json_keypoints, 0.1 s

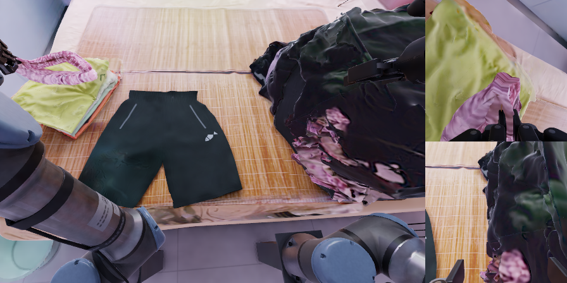R 373 -361 427, 49 1 -87, 0 -100 -1, 87. L 671 634 267, 54 22 -82, 76 30 58, 10. Camera 77 7 754, 45 -5 -89, -7 -100 2
{"right": {"points": [314.5, -362.5, 531.4, 373.0, -307.6, 427.3, 372.9, -414.8, 425.9]}, "left": {"points": [606.4, 607.9, 365.2, 682.2, 638.5, 276.0, 659.4, 629.5, 258.6]}}

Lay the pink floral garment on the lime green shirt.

{"left": {"points": [594.1, 618.0, 351.1, 666.3, 647.0, 259.2, 651.0, 641.0, 247.5]}}
